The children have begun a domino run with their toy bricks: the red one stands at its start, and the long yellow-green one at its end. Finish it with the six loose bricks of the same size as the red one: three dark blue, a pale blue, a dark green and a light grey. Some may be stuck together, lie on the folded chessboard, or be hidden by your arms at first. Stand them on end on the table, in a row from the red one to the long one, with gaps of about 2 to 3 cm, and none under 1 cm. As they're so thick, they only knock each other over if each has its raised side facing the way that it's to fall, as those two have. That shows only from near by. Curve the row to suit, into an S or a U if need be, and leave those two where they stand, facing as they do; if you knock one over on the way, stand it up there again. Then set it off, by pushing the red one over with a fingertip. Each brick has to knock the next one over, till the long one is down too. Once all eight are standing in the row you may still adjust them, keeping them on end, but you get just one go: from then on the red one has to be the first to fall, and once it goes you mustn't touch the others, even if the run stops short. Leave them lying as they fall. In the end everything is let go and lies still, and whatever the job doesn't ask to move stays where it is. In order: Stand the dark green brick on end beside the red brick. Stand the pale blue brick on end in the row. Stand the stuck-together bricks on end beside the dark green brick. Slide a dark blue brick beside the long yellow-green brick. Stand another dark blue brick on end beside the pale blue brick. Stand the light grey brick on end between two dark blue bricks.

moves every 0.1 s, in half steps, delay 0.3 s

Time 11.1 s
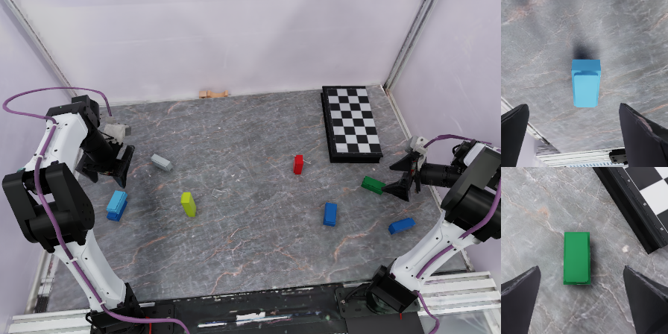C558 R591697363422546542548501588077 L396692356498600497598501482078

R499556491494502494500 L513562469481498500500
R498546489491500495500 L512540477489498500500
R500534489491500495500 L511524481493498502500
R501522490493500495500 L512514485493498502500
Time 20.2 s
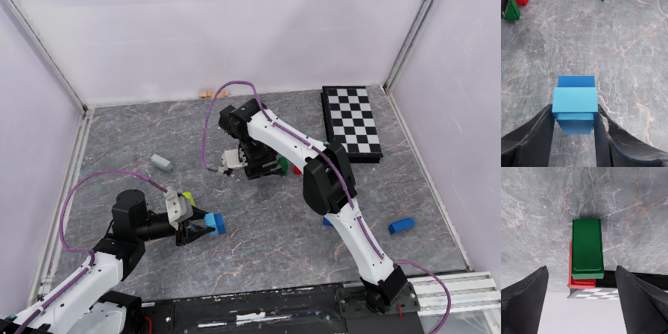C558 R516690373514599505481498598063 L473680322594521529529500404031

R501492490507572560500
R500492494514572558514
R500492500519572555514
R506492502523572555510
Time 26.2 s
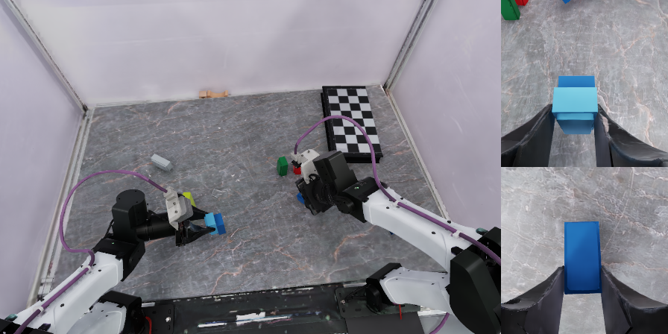C558 R536695345467584543575496566031 L473680322594521529529500404031

R460480494467408461490
R458480492468406457490
R464480494474410453490
R472480501478412448490
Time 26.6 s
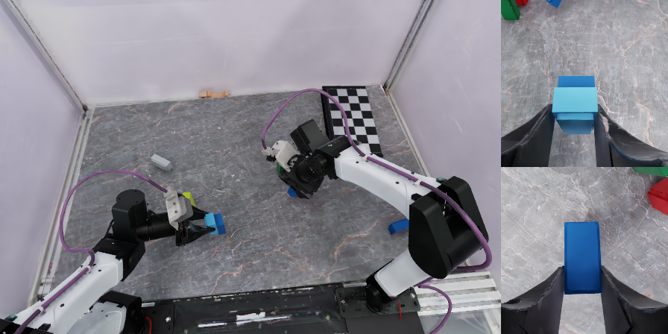C558 R529692352473595518543495590031 L473680322594521529529500404031

R478482509486416444490
R480482516490418439490
R481488525497424435490
R478490533503428431490
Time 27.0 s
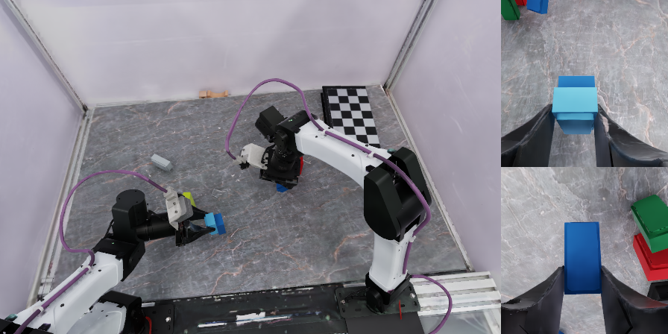C558 R520690357492600505503495600031 L473680322594521529529500404031

R479498537509440433490
R480502540512450436490
R484512535512464449490
R484518528510474459490
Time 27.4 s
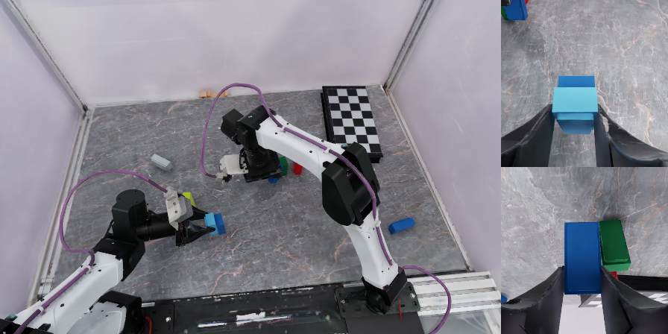C558 R511692367521597515465493594031 L473680322594521529529500404031

R497524508501484473490
R505528491491490482490
R510516482489494490490
R509508482488494492490
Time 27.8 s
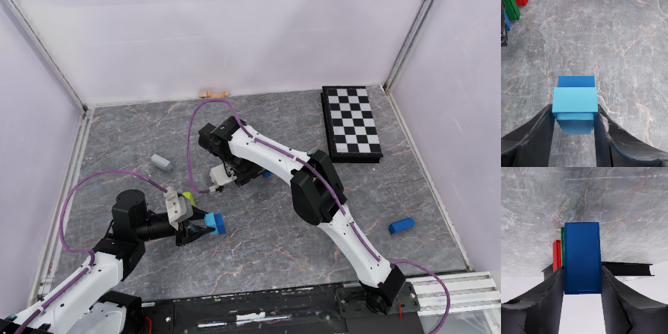C558 R507697373535590525454493589031 L473680322594521529529500404031

R509508482489496494490
R507506481489496494490
R507506481489496494490
R506504483489496494490
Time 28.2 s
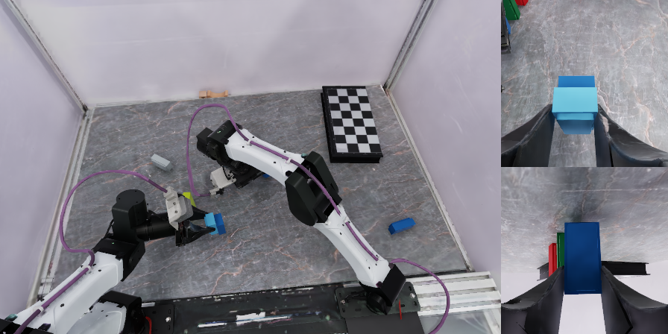C558 R507698372536590525454494588031 L473680322594521529529500404031

R506504483489496494490
R506504483491496495490
R505504487492498497490
R501504490494498498490
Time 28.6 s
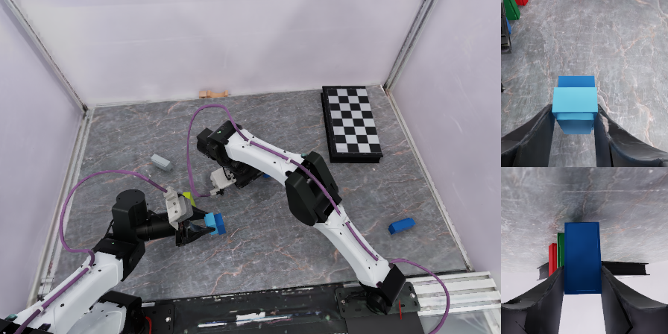C558 R507698372537590524453496588031 L473680322594521529529500404031

R500500494
hold
hold
hold
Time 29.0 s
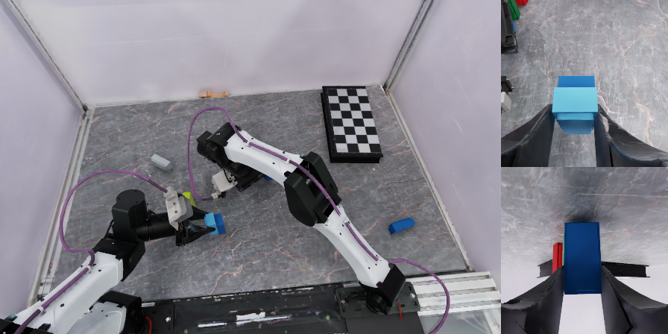C558 R508699371539589522451499587031 L473680322594521529529500404031

hold
hold
hold
R497496501
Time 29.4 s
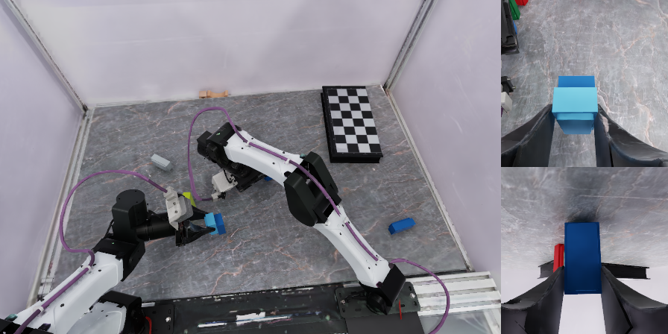C558 R508699370538590522451500587031 L473680322594521529529500404031

R497496501
R497496501
R497502503505502504490
R494508504508502507490
R495508502508502507490
R494504504507502509490
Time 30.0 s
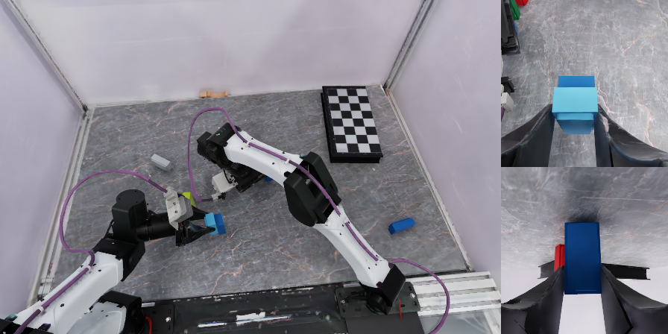C558 R508699370539590521451500587031 L473680322594521529529500404031

R492504506504504508490
R492504504504504508490
R492504504502504507490
R492504504502504507490
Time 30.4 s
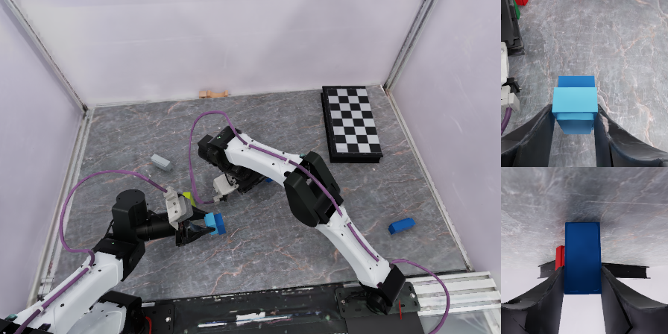C558 R509700370539589523451499587031 L473680322594521529529500404031

R492504504502504507533
R492504504502504507533
R494502504502502505527
R499500504
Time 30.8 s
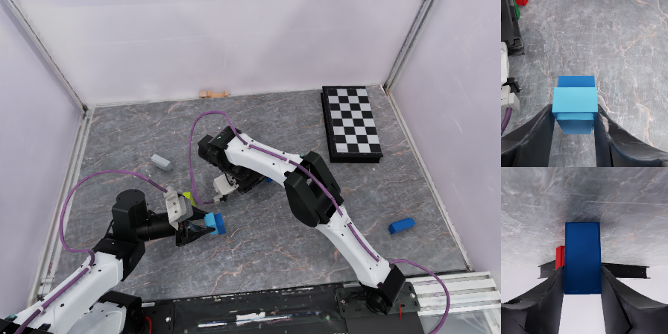C558 R509700369539589523451499587036 L473680322594521529529500404031

hold
R504498501
R504496501
R498474495495502507500
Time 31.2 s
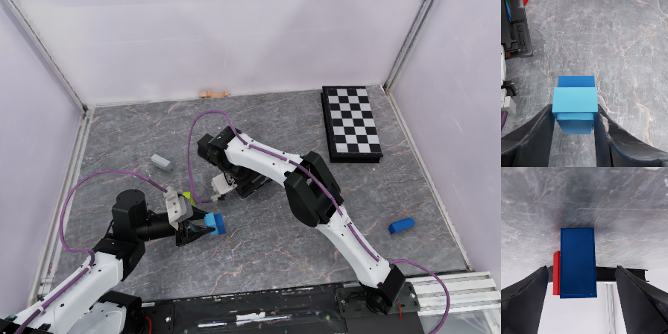C558 R507701370536590524451497587063 L473680322594521529529500404031

R493454491490500516500
R477432475475500534500
R460412463466500554500
R446404455460500577500
R443408452459502594500
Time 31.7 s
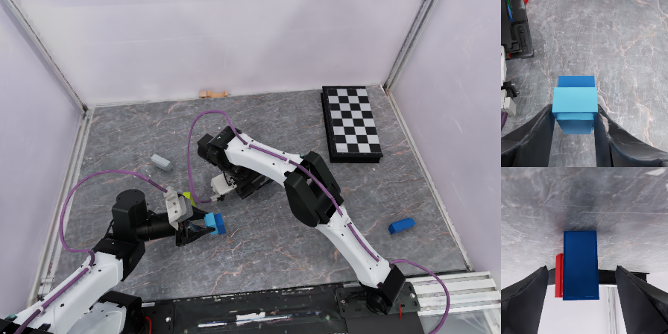C558 R505700367530594517452499588063 L473680322594521529529500404031

R444424442459502600500
R440444435457500604500
R433456430458498606500
R426456432462496609500
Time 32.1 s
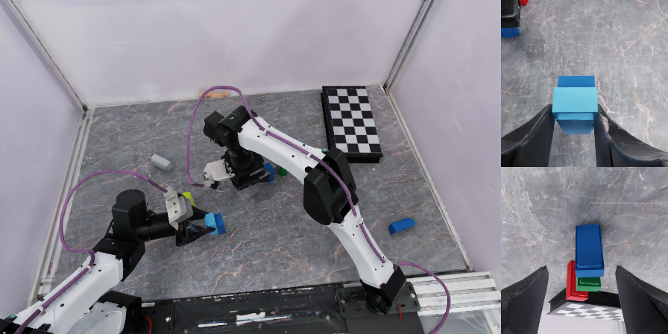C558 R503689362499600501458499591063 L473680322594521529529500404031

R423450435467498611500
R424438439473498613500
R425432442478500611500
R427428447479502609500
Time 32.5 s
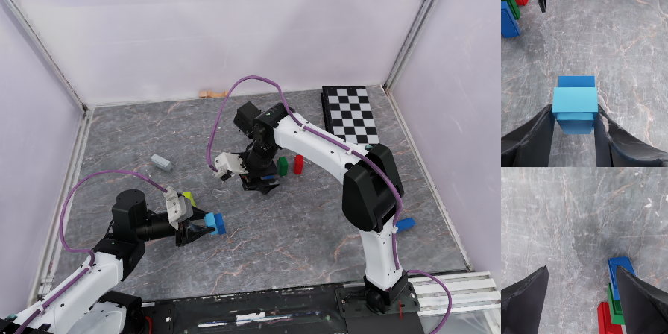C558 R501687348453586479464503593063 L473680322594521529529500404031

R432428451483502602500
R438428453486502595500
R444434459490502581500
R449436465494500572500
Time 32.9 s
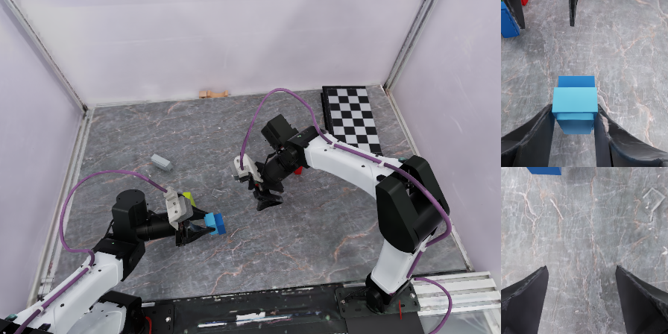C558 R496686336421556474469502595063 L473680322594521529529500404031

R445444470497500556500
R442454473498500542500
R439464468501494528500
R439474468502490518500
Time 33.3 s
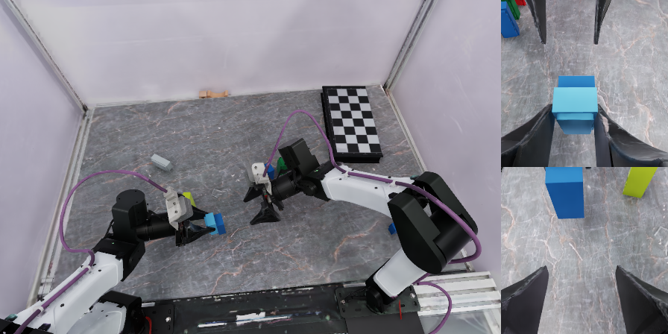C558 R493686330409534476475503597063 L473680322594521529529500404031

R457482483504492512500
R474494495504496508500
R485496507504500506500
R488496511504500506500
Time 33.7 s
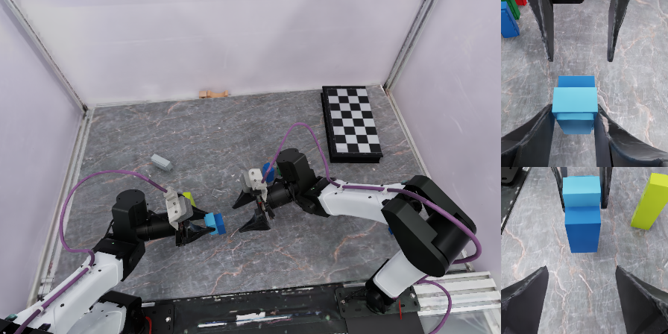C558 R486683324408526472471503596063 L473680322594521529529500404031

R488498509505500504500
R488498509505500504500
R489498507
R492494506
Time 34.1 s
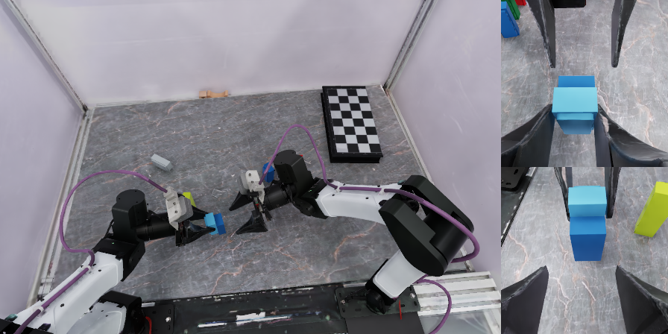C558 R485683324407525472471503596063 L473680322594521529529500404031

R492492504
R495492502
R495494502
R497494503
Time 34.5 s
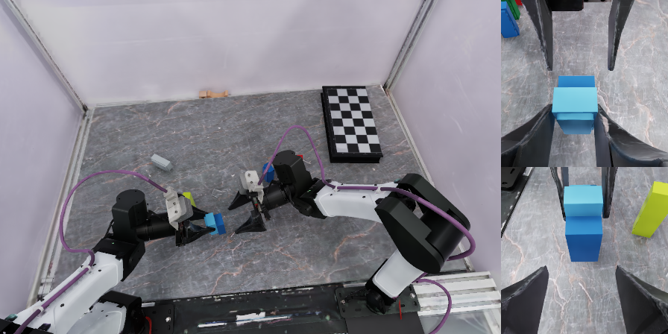C558 R485683324407524472472501596063 L473680322594521529529500404031

R497496503
R499496502
hold
hold
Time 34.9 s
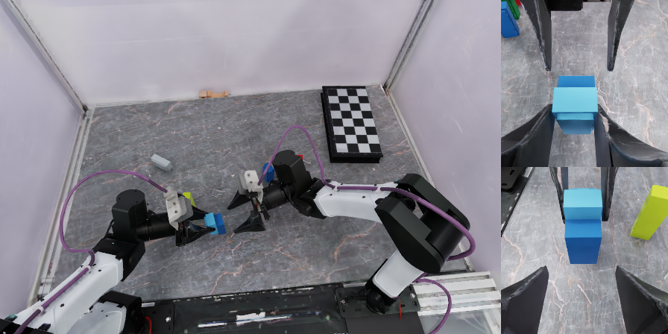C558 R484683325407524472471500596063 L473680322594521529529500404031

hold
R485496499499500502489
R468488499501500503489
R457488496501498503492
R456488493
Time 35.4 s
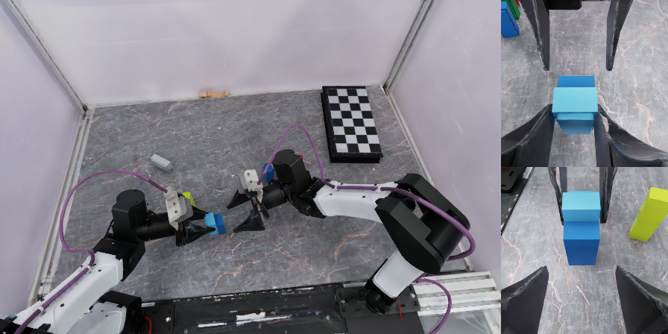C558 R484683325407524472471500596061 L473680322594521529529500404031

R469498491
R481508489496500499500
R490510492
R496506499
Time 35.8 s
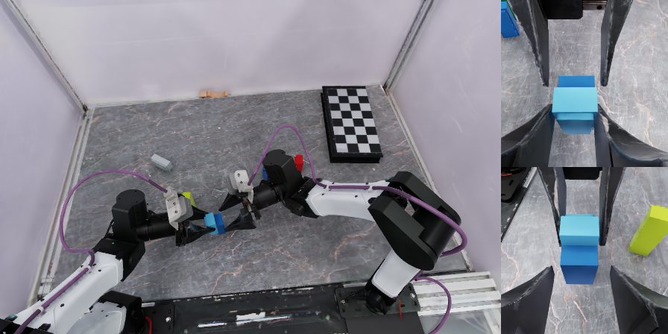C558 R477681323407523470469499595052 L473680322594521529529500404031

hold
hold
hold
R499498502502502501468
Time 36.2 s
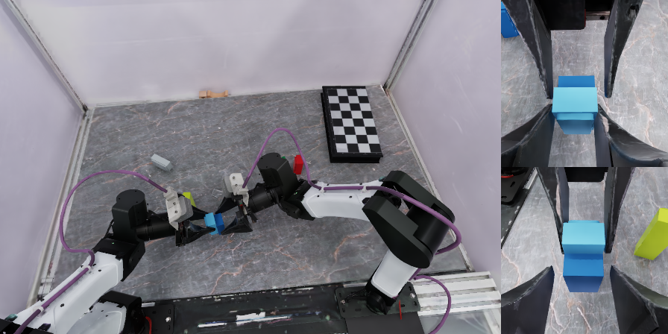C558 R476683322408524470469501595052 L473680322594521529529500404031

R499498502502500501468
R499500502500500500478
R500498500500500500490
R500498500500500500490
